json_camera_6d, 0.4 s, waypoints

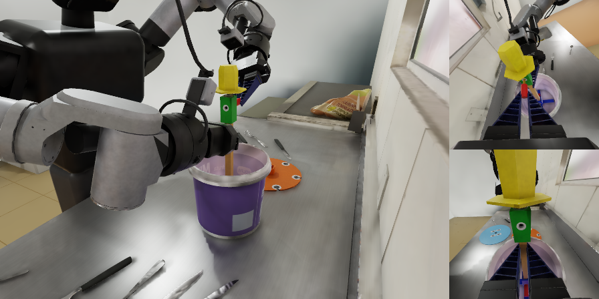R 9 -35 567, 44 -20 87, 90 17 -41, 14. L 31 -105 585, -24 75 -62, -84 15 52, 14. Camera 424, 0 -91 -41
{"right": {"position": [0.009, -0.035, 0.567], "rotation": [0.069, -0.964, -0.259, 0.895, 0.174, -0.410], "gripper": 0.014}, "left": {"position": [0.031, -0.105, 0.585], "rotation": [-0.482, -0.645, -0.594, -0.841, 0.152, 0.519], "gripper": 0.014}}

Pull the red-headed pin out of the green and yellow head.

{"right": {"position": [0.009, -0.035, 0.567], "rotation": [0.073, -0.964, -0.255, 0.893, 0.177, -0.414], "gripper": 0.000}, "left": {"position": [0.036, -0.109, 0.594], "rotation": [-0.482, -0.643, -0.595, -0.842, 0.153, 0.518], "gripper": 0.000}}
